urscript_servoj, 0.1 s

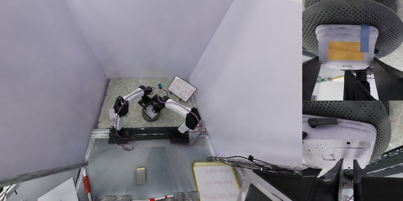R joints 47 90 70 -58 1 93, 198 -46 126, 15 14 -98, -71 -67 -20, 15. L joints -39 117 100 -76 12 -83, 248 13 121, -16 -14 -98, 68 -73 -1, 84. Camera -160 12 972, 50 -3 -87, 1 -100 3
servoj([0.8173, 1.5765, 1.2136, -1.0058, 0.0168, 1.6265]) # right
rq_move(216) # right
servoj([-0.6848, 2.0410, 1.7460, -1.3214, 0.2066, -1.4421]) # left
rq_move(34) # left

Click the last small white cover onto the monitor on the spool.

servoj([0.7313, 1.5348, 1.3447, -1.2457, 0.1051, 1.4128]) # right
rq_move(106) # right
servoj([-0.6846, 2.0881, 1.7331, -1.3292, 0.1504, -1.4445]) # left
rq_move(143) # left
